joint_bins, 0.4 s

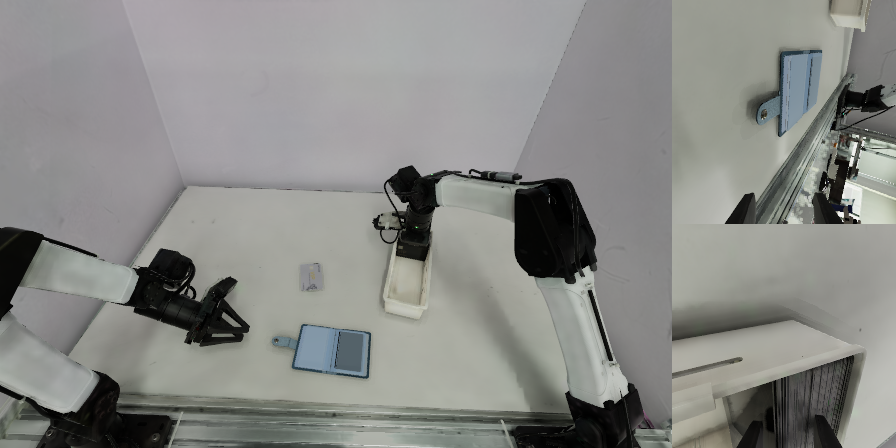R joints 30 133 109 -49 18 -49, 479 -189 62, 41 -12 -91, 88 -23 42, 27. L joints -12 85 25 -13 61 -20, 179 211 65, -6 -88 -47, -3 -47 88, 33. Camera -183 19 664, 76 0 -65, 2 -100 2

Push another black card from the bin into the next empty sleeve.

128 126 128 127 127 127 36 128 128 128 128 128 128 91
